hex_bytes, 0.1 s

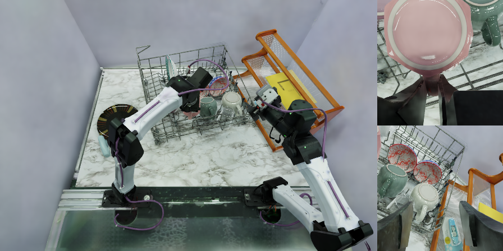R 242 600 455, -49 12 86, 72 -50 48, 60. L 14 743 503, 5 86 51, 100 -2 -8, 15. Camera 948, 1 87 49, 100 -1 0

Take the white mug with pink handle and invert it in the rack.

8008008008008008005627B97E388C7F27B67F2FFF
